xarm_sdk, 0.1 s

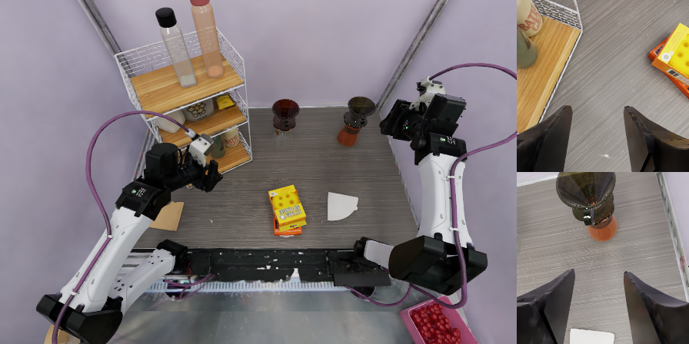R 363 -387 304, 88 -7 -47, -14 -98 -12, 50. L 241 168 248, 66 -56 -51, -64 -77 0, 49. Camera -112 15 855, 49 2 -87, -1 -100 -3
right.set_servo_cartesian([363.1, -386.7, 304.0, -165.6, -60.9, -20.9])
right.set_gripper_position(491)
left.set_servo_cartesian([241.2, 168.0, 248.1, 179.4, -59.6, -39.6])
left.set_gripper_position(483)

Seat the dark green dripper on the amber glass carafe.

right.set_servo_cartesian([347.7, -385.5, 304.4, -175.4, -62.9, -12.8])
right.set_gripper_position(493)
left.set_servo_cartesian([241.5, 168.1, 248.3, 179.6, -59.6, -39.6])
left.set_gripper_position(495)
